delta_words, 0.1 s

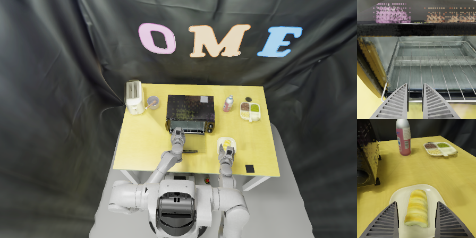R 349 1389 544, 24 61 76, 95 0 -31, 78. L -5 1364 675, 3 61 79, 100 1 -4, 30. Camera 1451, 0 87 49, 100 1 0

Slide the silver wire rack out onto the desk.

R right 0 tipaway 0 open 2 L left 1 down 2 near 51 tipaway 0 close 10
